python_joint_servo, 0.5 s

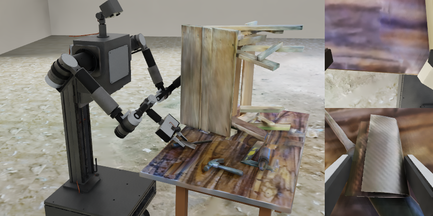R joints -43 89 2 -94 -1 85 99, 468 -2 29, 74 14 -66, -2 -97 -23, 42. L joints -112 -87 102 -111 -9 130 -16, 481 420 104, 4 -1 -100, 0 -100 1, 82. Camera 950 -1679 866, -32 88 -34, 94 34 0
right.servo_j([-0.750, 1.552, 0.032, -1.648, -0.012, 1.488, 1.720])
right.gripper.move(0.042)
left.servo_j([-1.960, -1.521, 1.777, -1.939, -0.164, 2.270, -0.284])
left.gripper.move(0.082)

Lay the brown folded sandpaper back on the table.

right.servo_j([-0.724, 1.549, 0.047, -1.691, 0.009, 1.526, 1.705])
right.gripper.move(0.038)
